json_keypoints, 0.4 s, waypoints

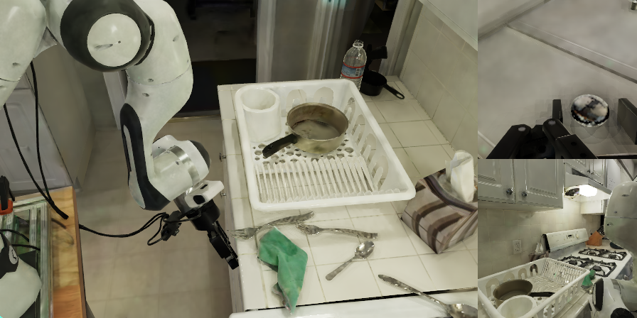R 467 7 -133, 32 -65 -69, 20 76 -62, 49. Camera 298 -494 706, 25 69 -68, 94 -34 0
{"arm": {"points": [428.5, 84.7, -50.2, 460.3, -19.1, -112.0, 473.8, 33.6, -154.8]}}

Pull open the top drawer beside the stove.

{"arm": {"points": [427.4, 84.3, -49.7, 459.5, -17.9, -112.8, 472.1, 31.8, -153.1]}}
